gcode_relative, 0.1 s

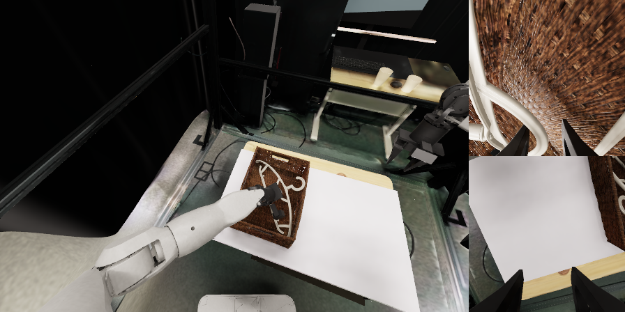R 488 -436 370, -22 15 -97, 62 78 -2, 44. L 552 -137 47, 41 -58 -70, -12 73 -67, 30. Base. Camera 160 60 849, 60 0 -80, 0 -100 0

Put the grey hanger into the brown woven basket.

T1 G91 G1 X0.0 Y0.0 Z0.0 A0.0 B0.0 C0.0 S44.7
T2 G91 G1 X-2.3 Y1.4 Z4.0 A0.1 B-0.1 C-0.2 S31.1
